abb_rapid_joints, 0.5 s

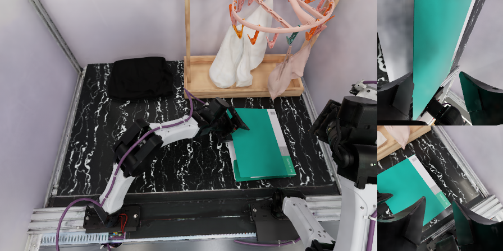R joints -8 48 80 -70 20 16, 176 -379 338, 69 -45 -57, -55 -83 -1, 45. L joints -52 127 90 -6 16 -78, 294 -193 85, 23 -72 -65, 22 -61 76, 74. Camera -104 20 899, 48 -1 -88, -4 -100 -1
T_ROB_R: MoveAbsJ [-8.3,48.3,80.3,-70.4,19.8,15.7], vmax, fine, tool0;
T_ROB_R: g_MoveTo 44.9;
T_ROB_L: MoveAbsJ [-51.9,126.8,90.1,-5.7,15.6,-77.9], vmax, fine, tool0;
T_ROB_L: g_MoveTo 73.9;

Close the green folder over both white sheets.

T_ROB_R: g_MoveTo 45.5;
T_ROB_L: MoveAbsJ [-51.9,125.9,90.0,-5.4,16.1,-77.7], vmax, fine, tool0;
T_ROB_L: g_MoveTo 72.9;
